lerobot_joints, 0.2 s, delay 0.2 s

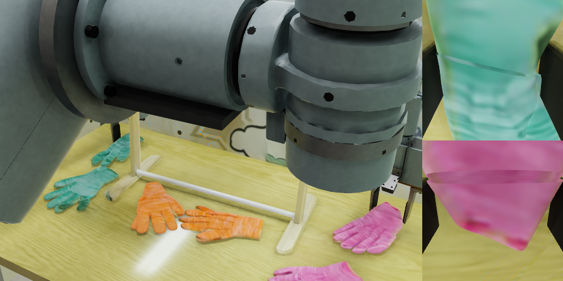R joints 49 97 73 57 -152 -38 -8, 588 -383 43, 4 -2 -100, 14 99 -1, 64. L joints -5 97 -77 -51 -5 101 -15, 597 336 18, -2 0 -100, 1 -100 0, 52. Camera -339 -455 671, 77 42 -48, 48 -88 0
{"right_j1.pos": 49.4, "right_j2.pos": 97.5, "right_j3.pos": 72.6, "right_j4.pos": 56.8, "right_j5.pos": -152.2, "right_j6.pos": -37.6, "right_j7.pos": -7.8, "right_grip.pos": 72, "left_j1.pos": -5.3, "left_j2.pos": 97.2, "left_j3.pos": -77.3, "left_j4.pos": -50.6, "left_j5.pos": -5.3, "left_j6.pos": 101.3, "left_j7.pos": -15.4, "left_grip.pos": 59}

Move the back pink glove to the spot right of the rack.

{"right_j1.pos": 45.6, "right_j2.pos": 97.5, "right_j3.pos": 69.6, "right_j4.pos": 49.4, "right_j5.pos": -149.6, "right_j6.pos": -42.0, "right_j7.pos": -16.8, "right_grip.pos": 66, "left_j1.pos": -5.8, "left_j2.pos": 97.4, "left_j3.pos": -76.7, "left_j4.pos": -48.9, "left_j5.pos": -5.4, "left_j6.pos": 100.2, "left_j7.pos": -13.7, "left_grip.pos": 53}
